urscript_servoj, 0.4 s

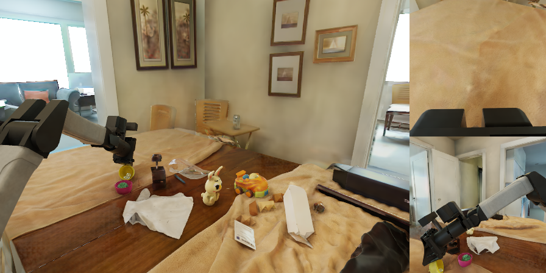R joints 39 135 103 -1 -3 -2, 482 405 48, 62 58 -54, 68 -73 -1, 0. Camera 126 -466 437, 63 72 -29, 76 -65 0
servoj([0.6861, 2.3597, 1.8033, -0.0107, -0.0562, -0.0266])
rq_move(255)

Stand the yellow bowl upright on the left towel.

servoj([0.6745, 2.3648, 1.7687, 0.1194, -0.0609, -0.0421])
